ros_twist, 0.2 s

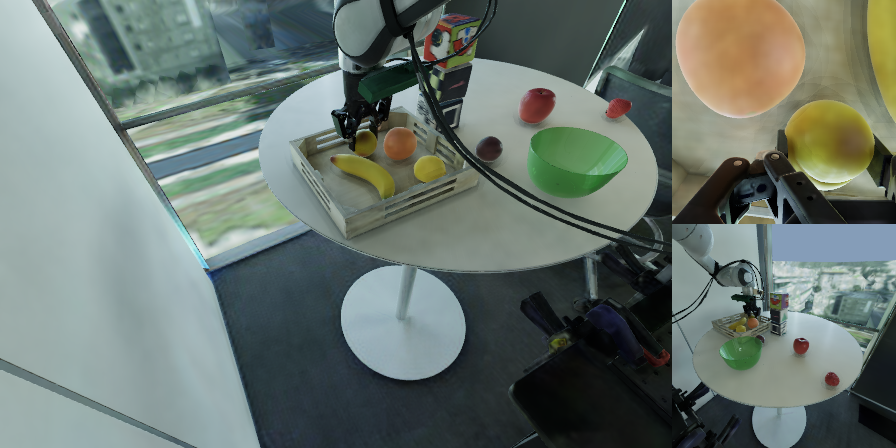R 717 222 39, 0 0 -100, -13 99 0, 56. Camera 162 535 449, 63 -26 -73, -45 -89 -7

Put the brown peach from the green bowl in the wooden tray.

twist: {linear: {x: 0.000, y: -0.001, z: -0.002}, angular: {x: 0.00, y: 0.00, z: 0.00}}
gripper: {position: 0.016}
